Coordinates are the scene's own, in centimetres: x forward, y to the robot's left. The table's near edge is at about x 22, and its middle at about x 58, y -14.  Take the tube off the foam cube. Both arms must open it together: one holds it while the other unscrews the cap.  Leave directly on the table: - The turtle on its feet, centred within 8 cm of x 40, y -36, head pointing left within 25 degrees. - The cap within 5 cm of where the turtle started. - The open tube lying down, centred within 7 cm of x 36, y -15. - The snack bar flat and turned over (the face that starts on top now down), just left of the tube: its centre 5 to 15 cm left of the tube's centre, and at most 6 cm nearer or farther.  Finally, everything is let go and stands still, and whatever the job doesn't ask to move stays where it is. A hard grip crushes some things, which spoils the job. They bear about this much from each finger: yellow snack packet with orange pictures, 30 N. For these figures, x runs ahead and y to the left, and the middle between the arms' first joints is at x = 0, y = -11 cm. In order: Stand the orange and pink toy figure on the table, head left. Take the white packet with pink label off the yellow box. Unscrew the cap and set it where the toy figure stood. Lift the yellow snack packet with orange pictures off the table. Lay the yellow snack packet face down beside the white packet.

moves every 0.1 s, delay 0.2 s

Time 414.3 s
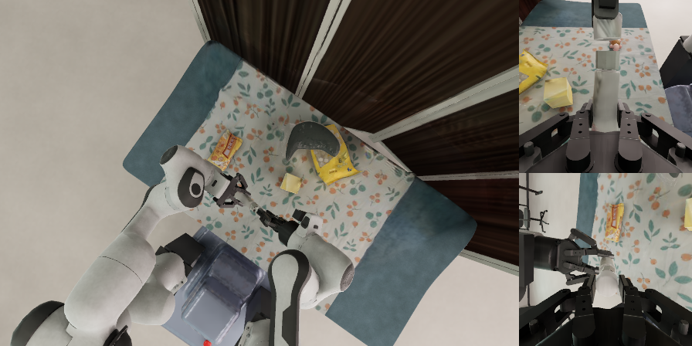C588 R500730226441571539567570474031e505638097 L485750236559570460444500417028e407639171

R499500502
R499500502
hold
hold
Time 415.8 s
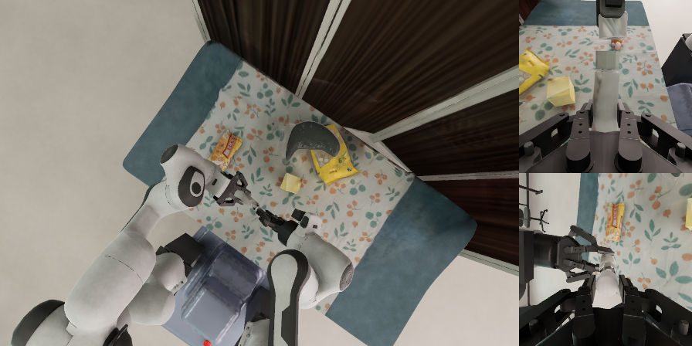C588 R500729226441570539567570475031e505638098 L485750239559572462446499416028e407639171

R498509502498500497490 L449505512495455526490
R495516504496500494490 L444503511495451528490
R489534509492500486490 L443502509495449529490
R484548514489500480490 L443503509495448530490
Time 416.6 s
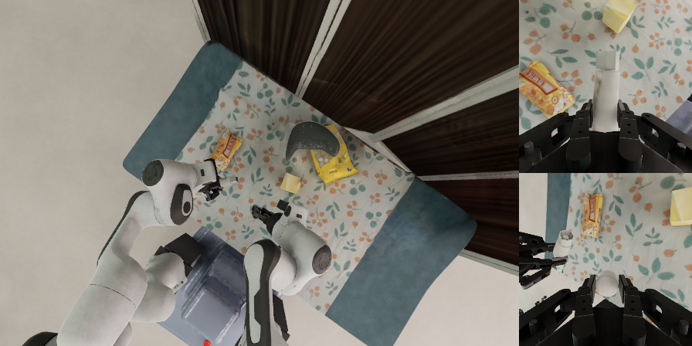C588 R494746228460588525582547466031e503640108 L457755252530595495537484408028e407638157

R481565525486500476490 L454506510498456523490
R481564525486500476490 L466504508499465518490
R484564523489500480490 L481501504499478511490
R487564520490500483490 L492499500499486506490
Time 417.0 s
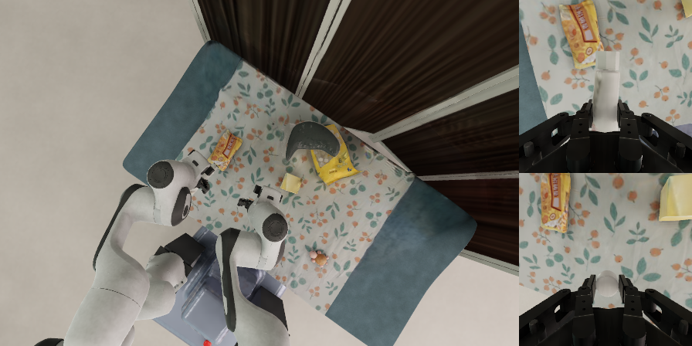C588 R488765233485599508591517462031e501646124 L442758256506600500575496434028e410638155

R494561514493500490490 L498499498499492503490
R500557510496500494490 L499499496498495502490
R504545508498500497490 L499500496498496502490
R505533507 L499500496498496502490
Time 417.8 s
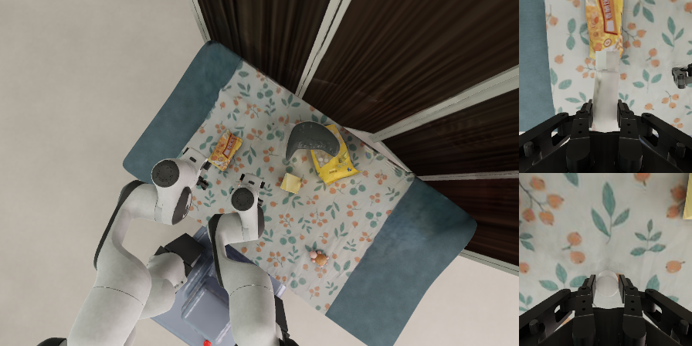C588 R484794237500600498593499462031e496660145 L440758257500600500582500443028e411639156

R500507504
R500503504
R500501504
R500500504
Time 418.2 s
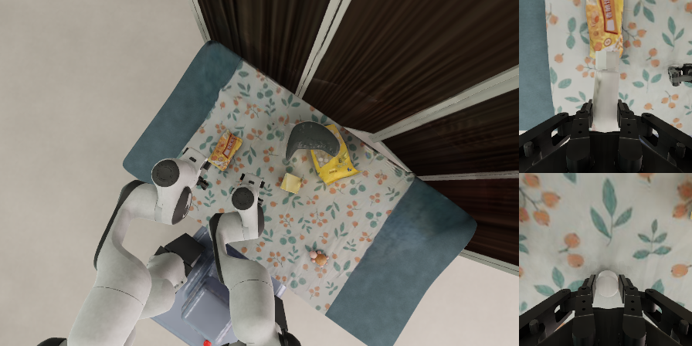C588 R484797237500600498593499462031e496661147 L440758256500600500583500444028e411639156

R500500503502500500519
R500501502501500500519
R501501501501500500519
R501501500500500500513
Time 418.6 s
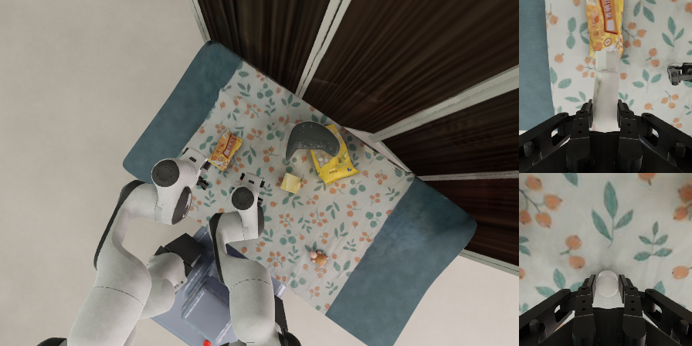C588 R484797238500600499593500462038e496662147 L440758256500600500583500444028e411639156

hold
hold
hold
hold
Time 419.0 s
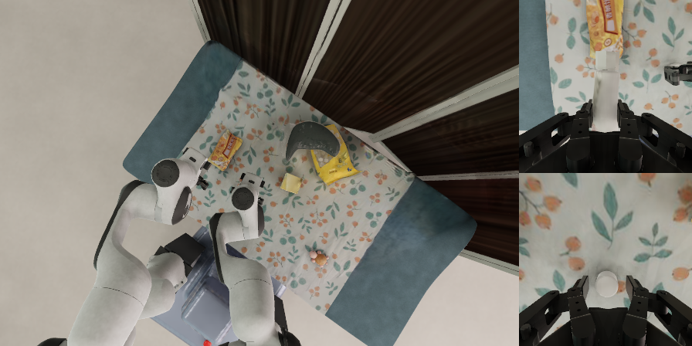C588 R485797238500600500593500462050e496661147 L439758256500600500583500444028e411639156

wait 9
R500493499
R500486499
R501470498
R503455496
R520450483499501500491
R536451470499503500491
R553459455499504500494 L508503493
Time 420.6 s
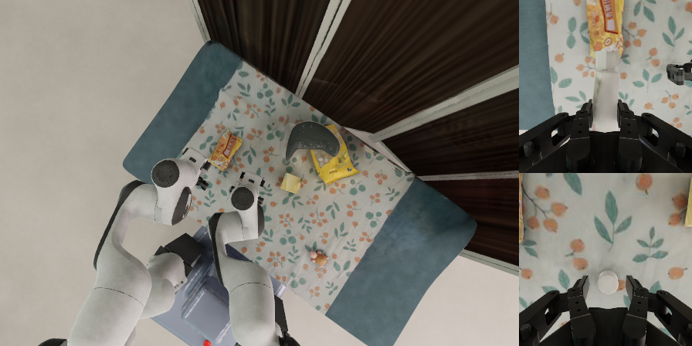C588 R485790239500600501592500462047e497658143 L439758256500600500583500444028e411639155

R563465444498503501500 L516505487
R567469438498503501500 L533510473
R565469437498503501500 L547514462
R562469437498503502500 L557517455
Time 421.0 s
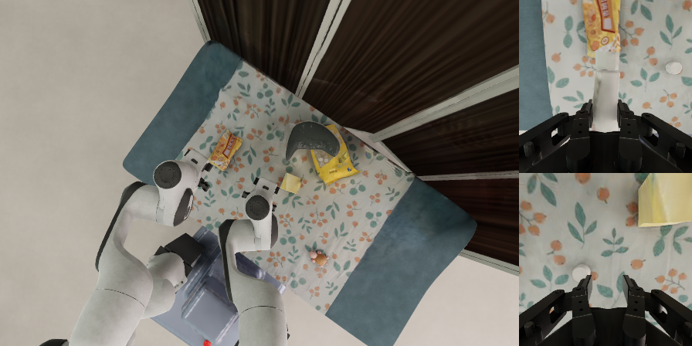C588 R503780230501600501590499457041e501650133 L443759253500600499582499442028e412639154

R559468438499503502500 L561519452502498501490
R558468439499503502500 L560519452503497500490
R557468439499503502500 L560519453503497500490
R557469440499503502500 L560519454502497499490
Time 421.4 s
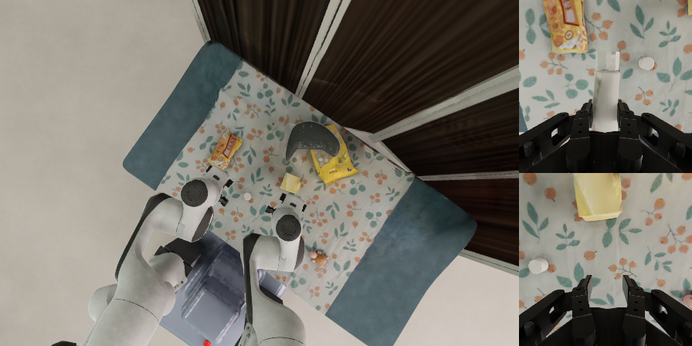C588 R523772216502600501588499453041e506644120 L460764238499600498581499441028e413639150

R557470440499502502500 L562520455502497499490
R557470441499502502500 L564521455501497498490
R557471442499502501500 L567523454500497497490
R557471443500502501500 L569522454499498497490
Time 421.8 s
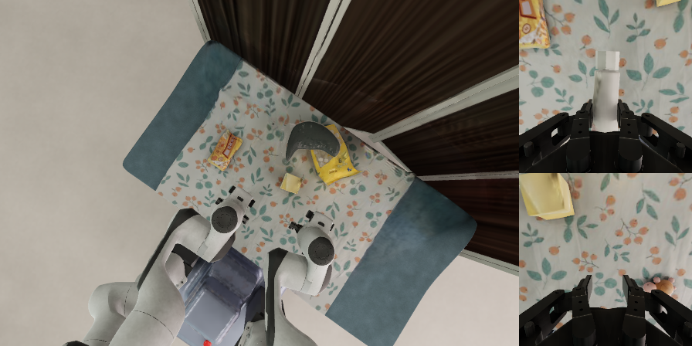C588 R543765202501600500586499448041e509640107 L477769223497600501581503442028e415640149

R557471443499502500500 L572521454498498497490
R556472443499501500500 L573522455497498496490
R555472444499501500500 L575523457496498495490
R543477453 L568530463494497493490
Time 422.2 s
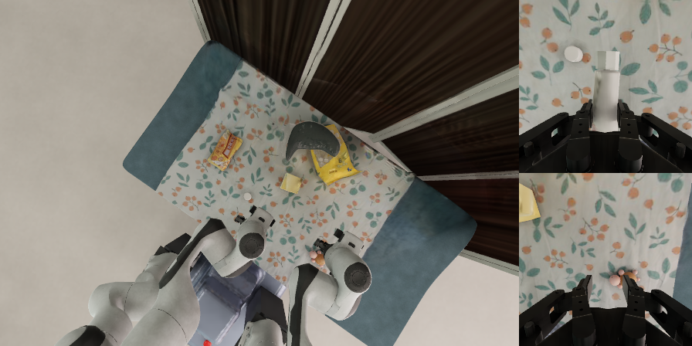C588 R563757188500600501583500444041e510638097 L492776208494600506581508442028e418640159

R532481462499500500500 L561538467491496493490
R516487476 L547547474491496494490
R505492485 L536553480492496496490
R499495491498498501500 L526548487494497497490
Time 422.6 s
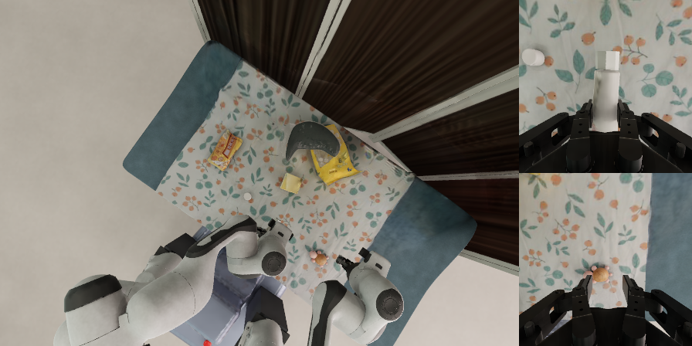C588 R576752177500600502581501442041e510638091 L507783199498600506581505441028e421644180

R497496492498498501500 L520540493495497498490
R498496492498498500500 L516532497496498498490
R498496493498498500500 L515527499498498498490
R498496494 L513523499499498497490
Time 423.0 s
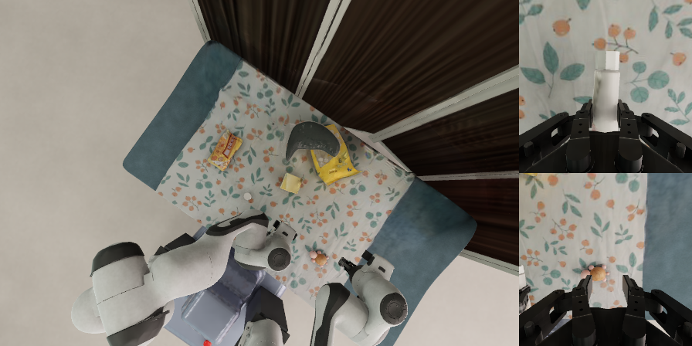C588 R576751177500600501581501442041e510638090 L510794196498600501582502442028e428650193

R499496495 L513520498499498497490
R499497497 L512515498499498498490
R500499498 L511512498
L511510499
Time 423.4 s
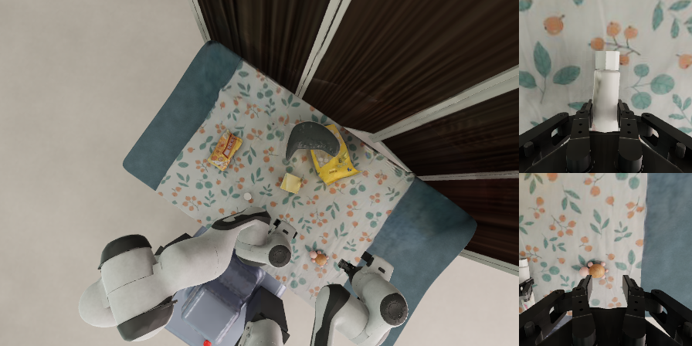C588 R576750175500600500582500443041e509638089 L511798196498600501582502442028e430653196

L510509499
R499502500 L509509499499499498532
R499502500 L509509499499499498532
R499502499 L508508498499499498532
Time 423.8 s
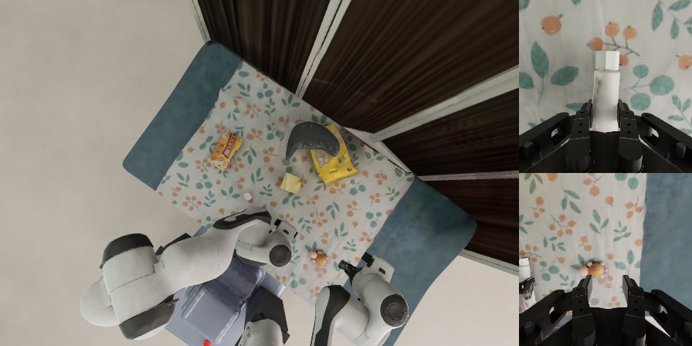C588 R576750175500600500582500443041e509638089 L511798196498600501582502443028e431654196

L506507498499499498523
L503504498499499499514
L501502499499500500505
hold
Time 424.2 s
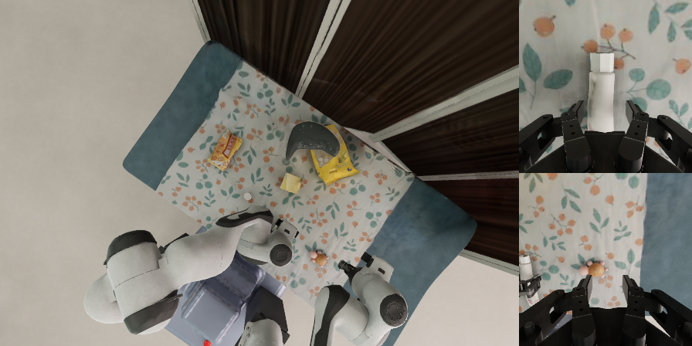C588 R575750175500600500582500443041e509638089 L514800195500600500583500444060e433655198

hold
L499498501
L498498501
L498498501
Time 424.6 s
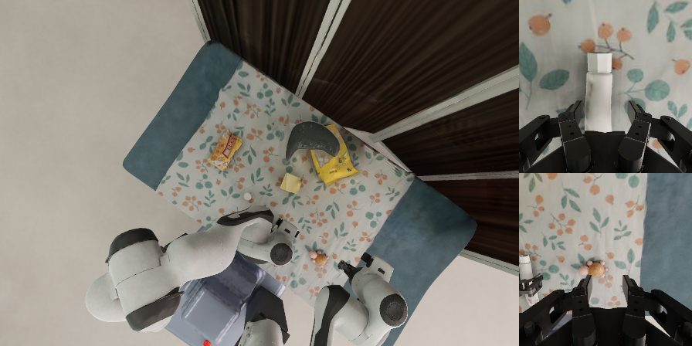C588 R575750175500600500582500443041e509638089 L514801195500600499583500444060e433656199

L498498501
L498498501
L498498501
L498498501
L498498501
L498498501
L498498501
L498499501
L498499500
L498499499
L498500499
L498500499
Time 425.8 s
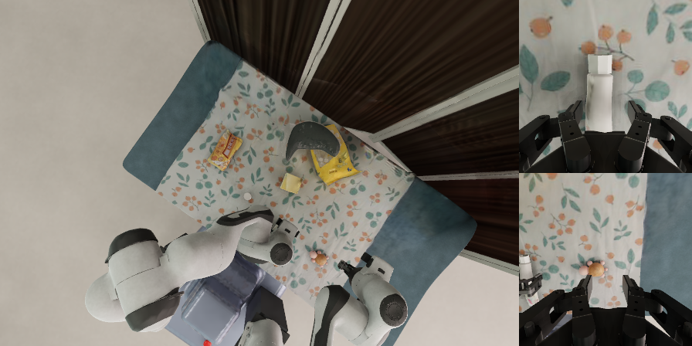C588 R576750175500600500582500443041e509638089 L514800196500600500582500443060e433656198

L499500498
L499500498
hold
hold
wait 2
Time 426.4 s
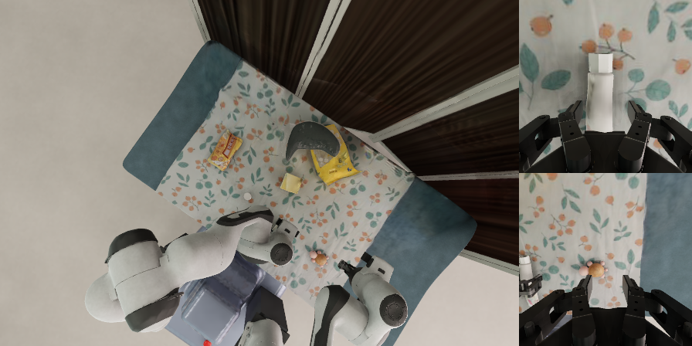C588 R576750175500600500582500443041e509638089 L514800195500600500582500443060e433656198

hold
L500492500
L500485500
L499469502
L498456504
L488458519502500499525
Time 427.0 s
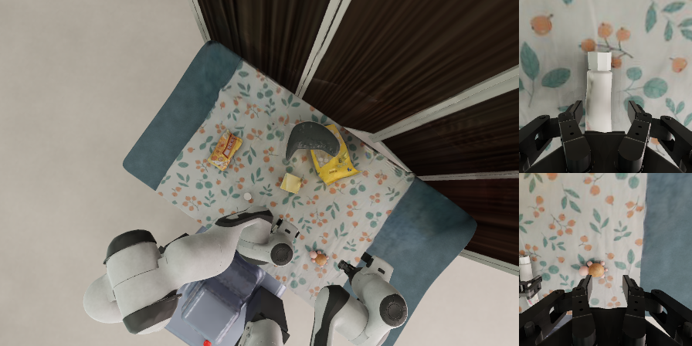C588 R575750175500600500582500443041e509638089 L514797195500600498583499444060e430653196

L478464535502499498525
L464478554502499498522
L456489566500498497513
L454495572499498496500
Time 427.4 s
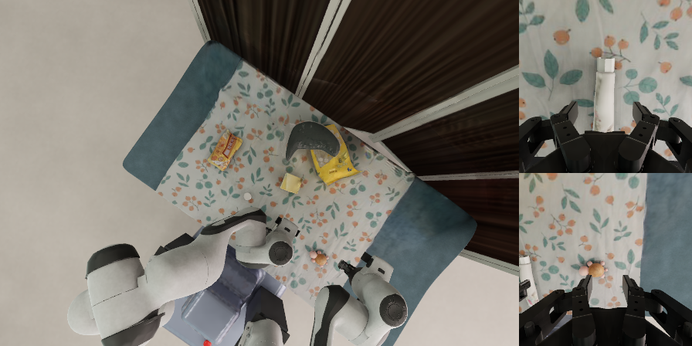C588 R575750175500600500582500443041e509638089 L510786202501600498583498444081e423648190

L456498572499498495500
L459498571499498494500
L462497569499498493500
L463497570500498493500
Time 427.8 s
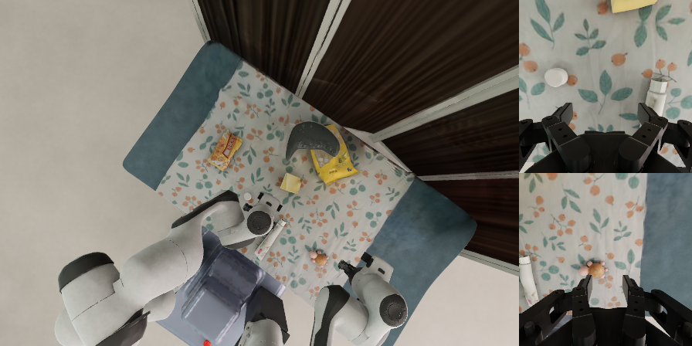C588 R575750175500600500582500443041e509638089 L494785224502600495584496446085e415645189

L463497573500498493500
L464497575500498494500
L466497576499498494500
L467498576498499494500
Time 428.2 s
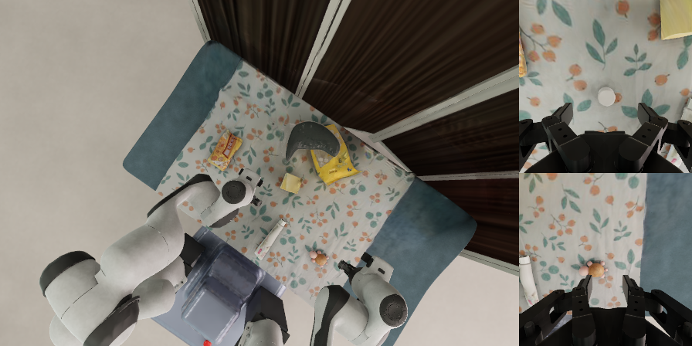C588 R575750175500600500582500443041e509638089 L480784245506600495585492449085e409645192

L468500575496499494500
L468502576496498493500
L467504577495498493500
L472512568495498494500
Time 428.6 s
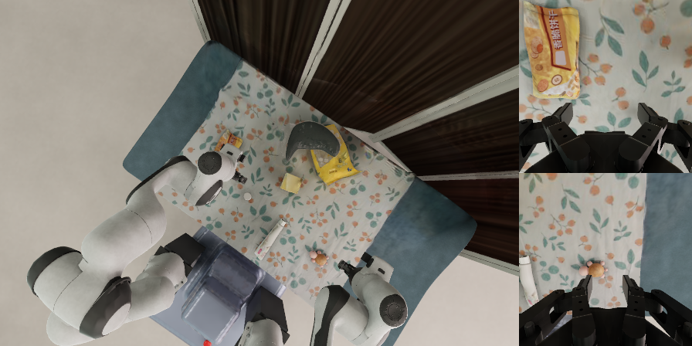C588 R576750175500600500582500443041e509638089 L467781266510599495586489450085e403647197

L477520560496499494500
L490535541496499496500
L499547525497500497500
L504547514
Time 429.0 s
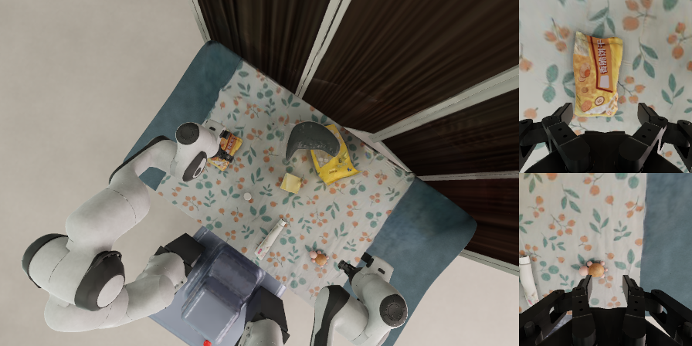C588 R576750175500600500582500443041e509638089 L457783283515599493587484453085e398652206

L508542511
L508530512
L505519513
L503513514
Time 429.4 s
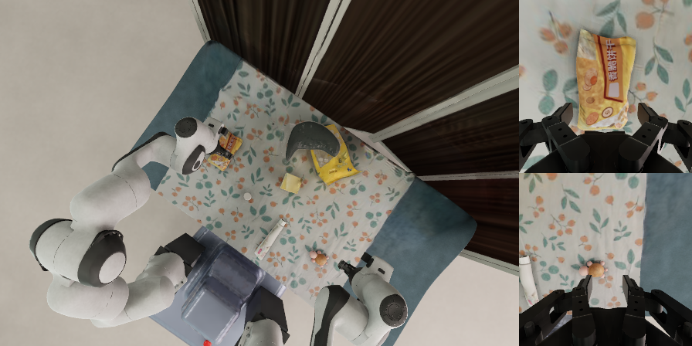C588 R576750175500600500582500443041e509638089 L457793283517598489586480453085e396657213

L502510514503500501500
L501510513503500501500
L501511512
L502510509
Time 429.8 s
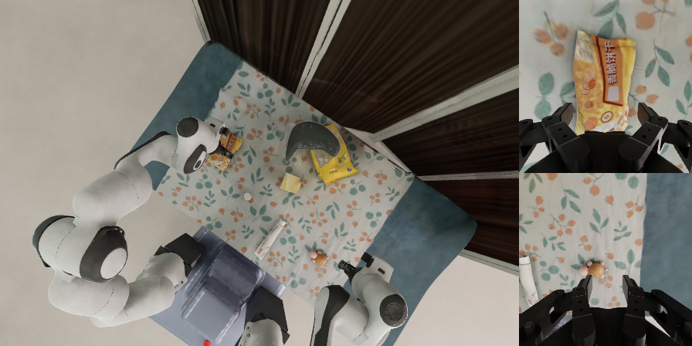C588 R576750175500600500582500443041e509638089 L457793285516598489586480452085e397659215

L503508506
L502505503
L501502502
hold
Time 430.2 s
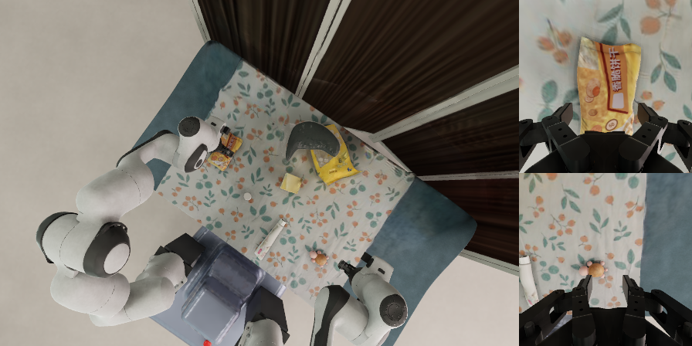C588 R576750175500600500582500443041e509638089 L458796287516598491585481452085e397661217

L499498500
L499497499
L499498499
L499498498
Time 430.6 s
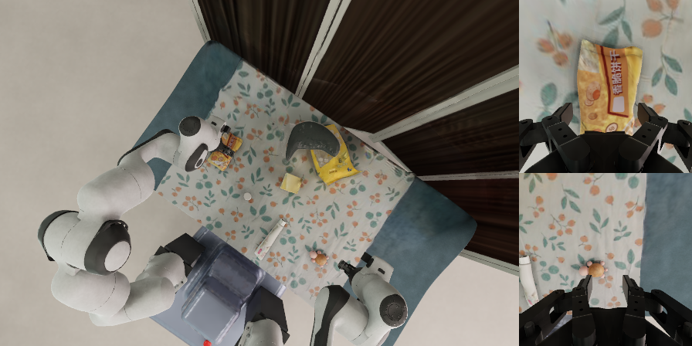C588 R576750175500600500582500443041e509638089 L458796287516598491586481452085e397661217

L499498498
L499498498
L499498498
L499498498
L499501497500502500500
L499504496500504500500
L499508496500504500500
L500513496500503500500
L502515496
L505516496
L508514495
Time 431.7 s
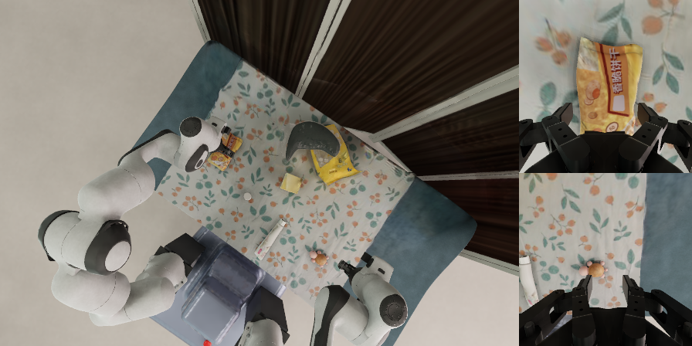C588 R576750175500600500582500443041e509638089 L458798286515598491585482451085e397662218

L511511494
L510510495501501501500
L508510496502501504500
L506511496504500506500
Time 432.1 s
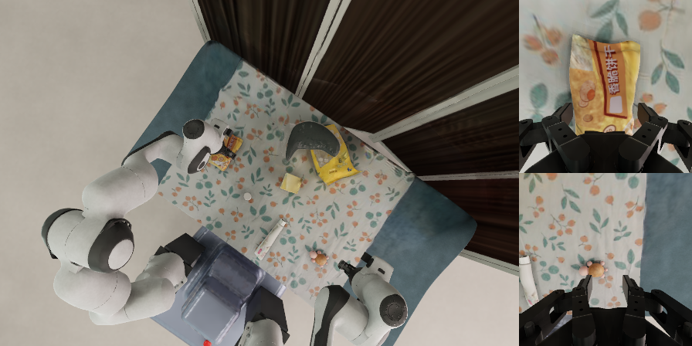C588 R576750175500600500582500443041e509638089 L460800285515598491585483450085e399662218

L505511496505500508500
L504510497505500509500
L502508497505500509500
L501506497504500508500
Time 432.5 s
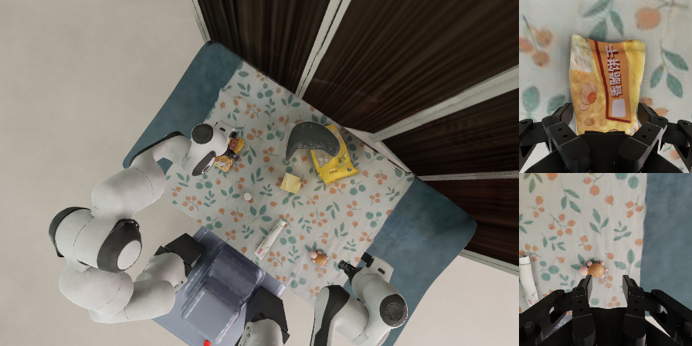C588 R576750175500600500582500443041e509638089 L462802284508600495585491449085e404662218

L500506497504500506500
L499505498502500504500
L498504499
L497503499
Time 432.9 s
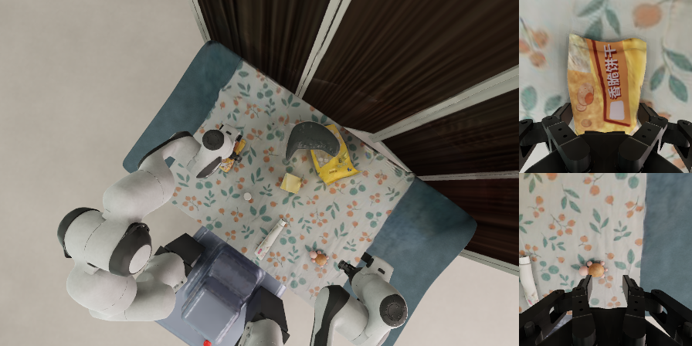C588 R576750175500600500582500443041e509638089 L463803284501600499586499448085e409662217

L497503499
L497503499
L498503499
L498503499
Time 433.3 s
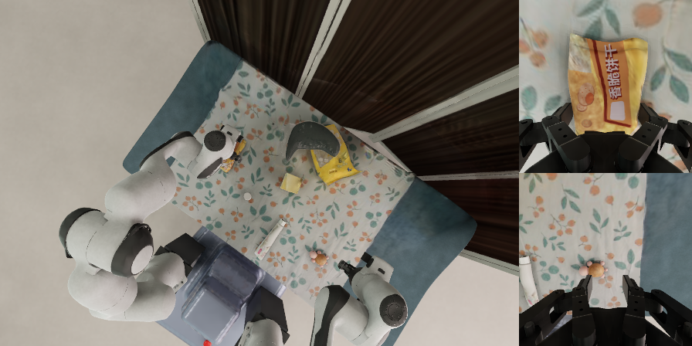C588 R576750175500600500582500443041e509638089 L463803284500600500586500448085e409662217

L498503499
L498502499
L499502499
L499502499
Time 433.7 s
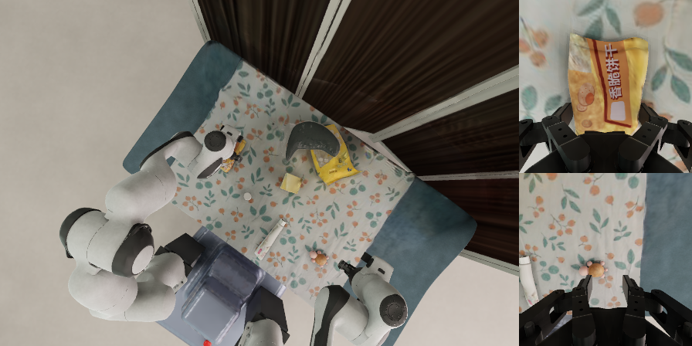C588 R576750175500600500582500443041e509638089 L462804284499600500586500448085e410662217

L499502499
L499502499
L499502499
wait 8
L502496500
L502491500
L502480500
L502468500
L507451490
L511436480
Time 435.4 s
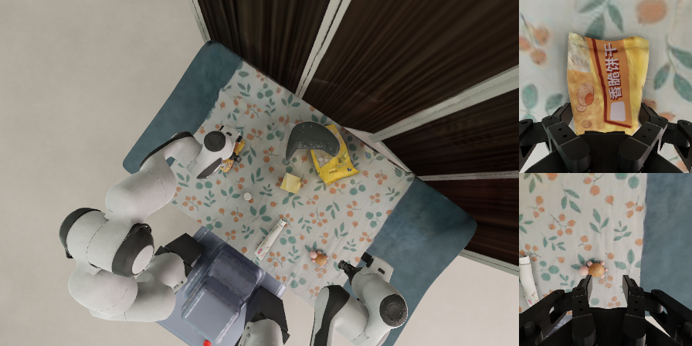C588 R576750175500600500582500443041e509638089 L462803284500600500586500448085e410661216

R491499507502500503500 L518432461496501495500
R483498514503500506500 L523433446492502490500
R462496531508500512500 L525442434488503484500
R445494544511500517500 L525450429486504481500
